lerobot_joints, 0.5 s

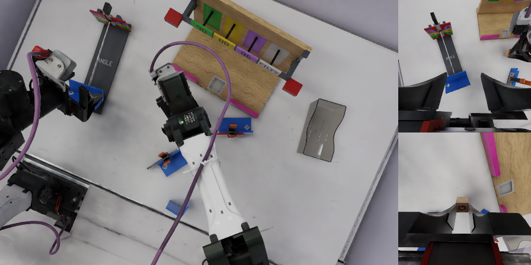R joints 44 126 104 -48 -3 -11, 343 26 61, 20 28 -94, 82 -57 1, 30. L joints 0 60 42 -20 13 4, 307 268 164, 77 -24 -59, -24 -97 8, 91. Camera 288 -41 865, 3 1 -100, 39 -92 0
{"right_j1.pos": 43.6, "right_j2.pos": 126.3, "right_j3.pos": 103.8, "right_j4.pos": -47.7, "right_j5.pos": -3.3, "right_j6.pos": -10.9, "right_grip.pos": 33, "left_j1.pos": -0.3, "left_j2.pos": 59.6, "left_j3.pos": 41.9, "left_j4.pos": -19.7, "left_j5.pos": 13.5, "left_j6.pos": 4.1, "left_grip.pos": 100}

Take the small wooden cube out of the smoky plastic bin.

{"right_j1.pos": 43.9, "right_j2.pos": 126.4, "right_j3.pos": 103.9, "right_j4.pos": -47.1, "right_j5.pos": -3.9, "right_j6.pos": -10.9, "right_grip.pos": 0, "left_j1.pos": -0.3, "left_j2.pos": 59.6, "left_j3.pos": 41.9, "left_j4.pos": -19.7, "left_j5.pos": 13.5, "left_j6.pos": 4.1, "left_grip.pos": 100}
